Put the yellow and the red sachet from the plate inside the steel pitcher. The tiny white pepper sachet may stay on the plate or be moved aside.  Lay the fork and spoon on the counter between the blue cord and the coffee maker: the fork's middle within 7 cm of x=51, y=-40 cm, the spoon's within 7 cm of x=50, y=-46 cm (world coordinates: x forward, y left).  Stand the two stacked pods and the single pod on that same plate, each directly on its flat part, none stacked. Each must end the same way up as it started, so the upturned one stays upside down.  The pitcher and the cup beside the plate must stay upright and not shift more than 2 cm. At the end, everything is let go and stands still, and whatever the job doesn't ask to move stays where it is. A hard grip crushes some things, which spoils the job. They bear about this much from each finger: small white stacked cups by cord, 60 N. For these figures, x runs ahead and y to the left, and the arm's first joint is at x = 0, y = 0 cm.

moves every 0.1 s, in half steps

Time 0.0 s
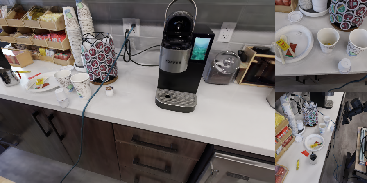C536 R381553358521567571596501472074

R492512520500496500460
R485524538500492500460
R477542554494482502475
R469564561488474502500
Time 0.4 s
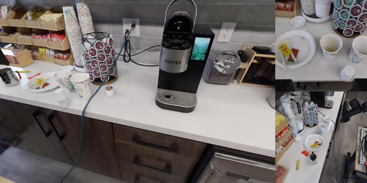C536 R380554365519565574597501475031

R465570567486464502509
R461564567488458502500
R457560567488452502500
R455554571492448500500
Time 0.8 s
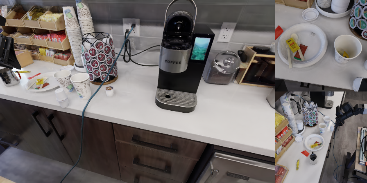C536 R377563376505569572600501492032

R453552571494446500500
R453554571492444500500
R453556569492444500500
R453556569492444498500
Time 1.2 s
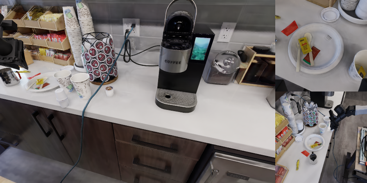C536 R372570388488571570599501516032

R451558565492446498500
R451558565494448498500
R453562563494452500500
R455564563492456500500
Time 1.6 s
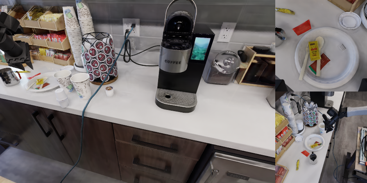C536 R367577399474572564593500537032

R455566563492466500500
R457562559496474500500
R463552537496482500500
R469546531494488502500
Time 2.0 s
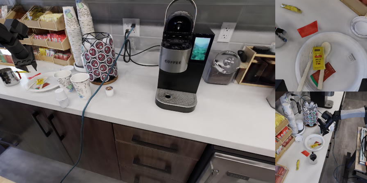C536 R363583408468573560588500547032

R475542534496492502500
R475544534496494502500
R474548526494494502500
R478544516492496502500
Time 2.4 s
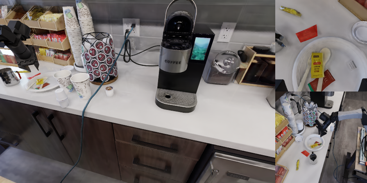C536 R361585413467572561587499549032

R482540514492496502500
R484538512494498502500
R484540512492498502500
R482544512492498502500
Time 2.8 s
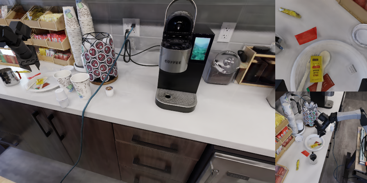C536 R360586416466571561587499549032

R480546512492498502500
R482546508490498502500
R484540506490498502500
R488536502492500502500
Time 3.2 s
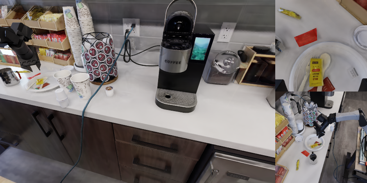C536 R359587418466571561587499550032

R488536496492500502500
R488536496490500502500
R488536494490500502500
R488536494490498500500
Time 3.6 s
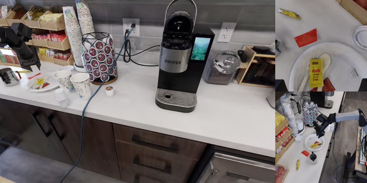C536 R359588418466572561587499550032

R490534494490498500500
R494526494492500500500
R500512498
hold
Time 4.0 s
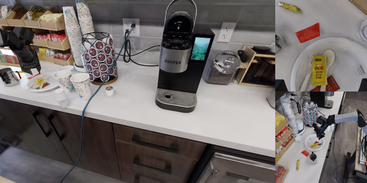C536 R357592417465574558587502550032

R502496500
R502496500
R502496500
R502496500
R500496500
R502496502
R502496502
R502496502
R500498500
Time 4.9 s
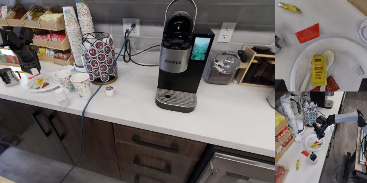C536 R358592418465574558587502550032

R500500500
hold
R490508516502500500517
R477516534504500500517
R463526551504500500507
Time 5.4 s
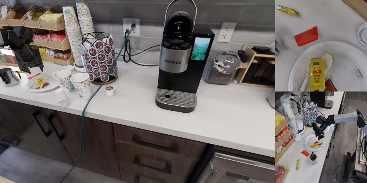C536 R357591421466573560587500549051

R451536557504498500500
R447538559
R451534559504500500500
R461528551
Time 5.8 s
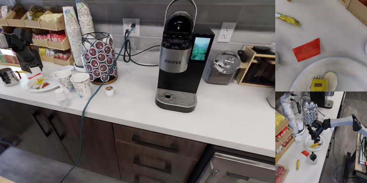C536 R349596431465571561586499551049

R467528541
R477536528
R484546518
R490554504494500498500
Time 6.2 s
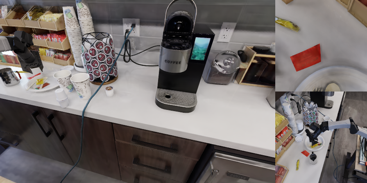C536 R345600436466571562587498550049

R494554502492500498500
R494540500
R494536498
R492532496496500500500
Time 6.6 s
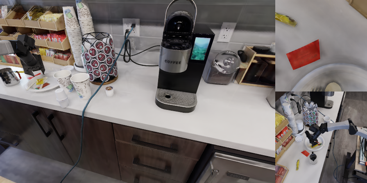C536 R346604436466572561587499550049

R492532496
R492542490490498500500
R492548488490498500500
R492546490490498500500
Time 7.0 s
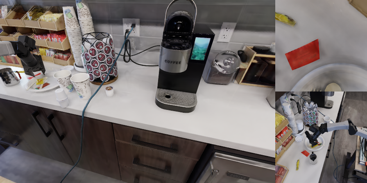C536 R346606436467573560587499549049

R492540490492498500500
R492536492494498500500
R492534492494498500500
R492538490492498500500
R492538490492498500500
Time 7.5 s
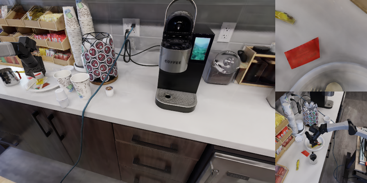C536 R346607436467573559587500549049

R492536492494498500500
R492532492494498500500
R492530492494498500500
R492530492494498500500
R492530492494498500500
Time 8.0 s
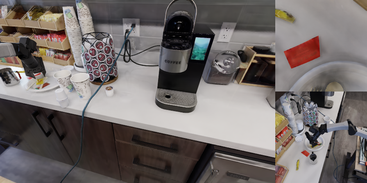C536 R346608436467574559587500549049

R492528492
R494522494
R496514494
R500510496
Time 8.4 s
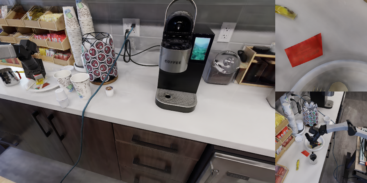C536 R345611435466575557587501550049

R500506496
R500504498
hold
hold
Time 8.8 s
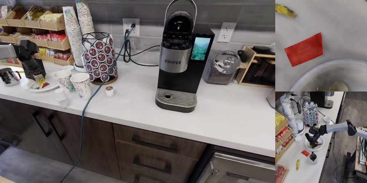C536 R345611435466575557587501550049

hold
hold
hold
R502502498500500500495
R502502498500500500495
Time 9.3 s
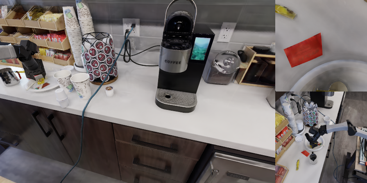C536 R345611435466574558587500550044

R500502496498500500490
R500500492496500502490
R500500494496500500490
R498500494498500502490
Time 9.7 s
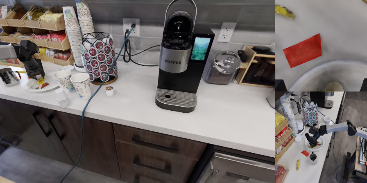C536 R345611436467574558587500550033

R500498498500500502495
R500500494498500502490
R500500496498500500495
R500500496498500500495
